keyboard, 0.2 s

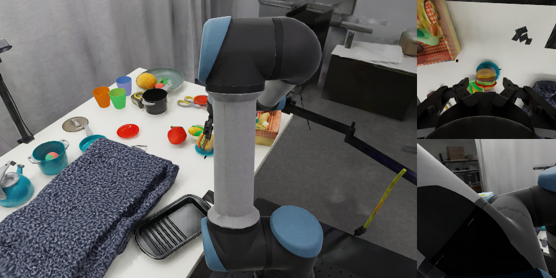R 16 781 995, -11 98 15, -43 9 -90, 85. Camera 892, 0 64 77, 100 0 0

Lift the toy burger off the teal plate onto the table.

> a1 f11 i5 j3
